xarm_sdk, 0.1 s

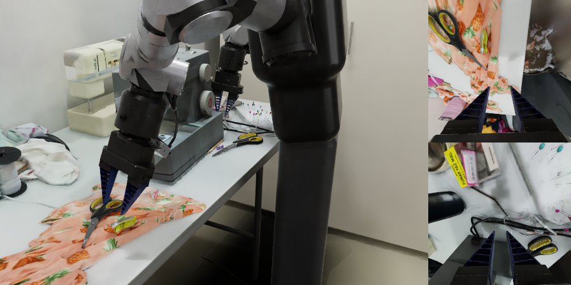R 275 -378 59, 16 4 -99, -99 0 -16, 28. L 281 393 121, 21 22 -95, -93 34 -13, 49. Camera -129 1082 586, 26 -88 -39, -96 -28 0
right.set_servo_cartesian([275.3, -378.1, 59.2, -171.1, 2.4, -89.9])
right.set_gripper_position(227)
left.set_servo_cartesian([281.0, 393.2, 121.2, -172.2, 16.1, -107.8])
left.set_gripper_position(404)

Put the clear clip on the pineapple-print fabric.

right.set_servo_cartesian([250.5, -333.0, 53.7, -172.0, 8.1, -87.8])
right.set_gripper_position(224)
left.set_servo_cartesian([281.0, 393.3, 121.3, -172.2, 16.1, -107.7])
left.set_gripper_position(414)
